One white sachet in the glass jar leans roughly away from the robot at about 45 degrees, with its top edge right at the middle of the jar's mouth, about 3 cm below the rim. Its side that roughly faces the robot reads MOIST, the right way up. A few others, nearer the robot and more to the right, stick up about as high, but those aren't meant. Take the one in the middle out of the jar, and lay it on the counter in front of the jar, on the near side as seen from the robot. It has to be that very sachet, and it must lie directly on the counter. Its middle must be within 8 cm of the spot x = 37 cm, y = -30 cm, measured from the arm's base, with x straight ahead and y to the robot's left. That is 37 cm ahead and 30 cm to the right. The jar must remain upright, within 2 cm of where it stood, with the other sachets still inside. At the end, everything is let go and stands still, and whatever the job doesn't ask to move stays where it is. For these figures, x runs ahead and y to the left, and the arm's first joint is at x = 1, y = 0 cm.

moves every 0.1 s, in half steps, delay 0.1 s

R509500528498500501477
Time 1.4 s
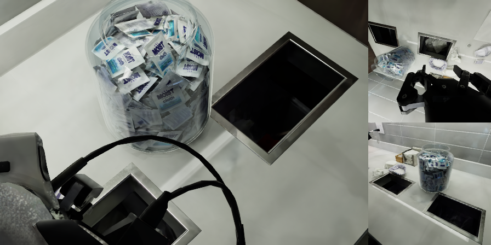C559 R465640295496595532441524423088e551563189

R519500557498500504477
R526500583496500505480
R530498603496498505491
R528496611494498506500
R524496612494498506500
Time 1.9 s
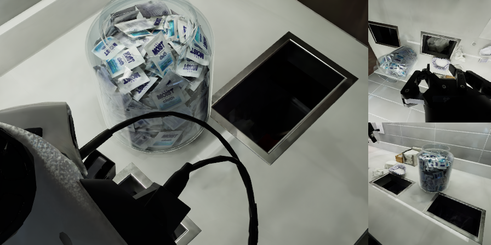C559 R470641304494595531440522423065e550562193

R520496609494496506500
R520496609494496506500
R519496608494496506500
R520494609494498506500
R521494611494498506500
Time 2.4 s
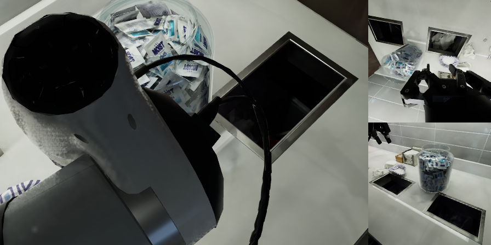C559 R476641322491595528439517422066e544560203

R521494611494496506500
R522496613494496506500
R522496613494496506500
R522496613493496504500
R524496612493496504500
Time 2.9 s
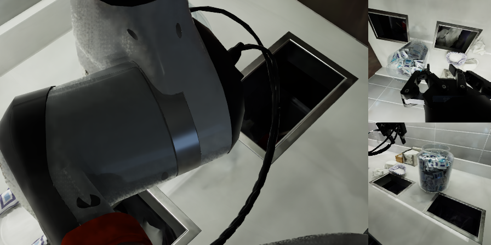C559 R481641339486596526439512422066e538560214

R525496610493496504500
R524496609492496503500
R526496608492496503500
R524494609491496504500
R524494604492496506500
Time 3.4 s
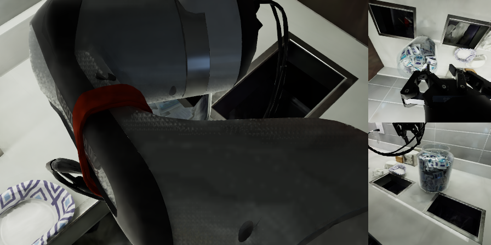C559 R487641357483596523438508422066e531562227

R516496583493496504500
R514496572494496502500
R509496561494496502500
R508492555495496503500
R509492549497496502500
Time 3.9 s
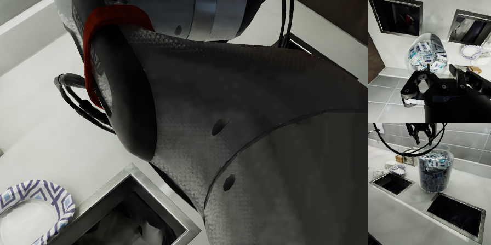C559 R490641370481596521438504422066e525567238

R510492544
R508492538
R505494533497496502500
R505494530495496503500
R505494530495496503500
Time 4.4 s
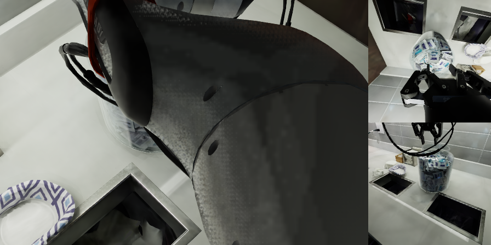C559 R492641376480596520438504422066e523570244

R507494529497496502500
R506494523
R501494516
R499494510
R500492507
